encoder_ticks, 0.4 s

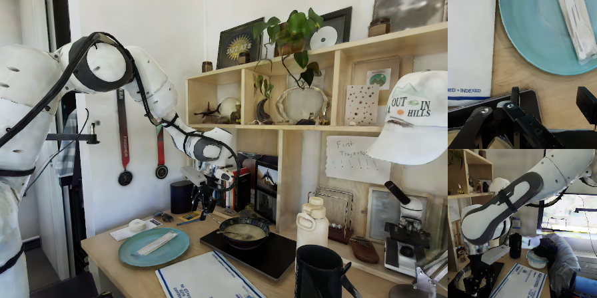R joints -1 20 9 -113 12 122 3, 547 129 139, -22 21 -95, 8 98 20, 66. Camera 88 -553 497, 65 75 -12, 76 -66 0
2041,2278,2153,765,2180,3439,2085,66

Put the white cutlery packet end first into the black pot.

2193,2487,2173,1015,2035,3233,2171,66
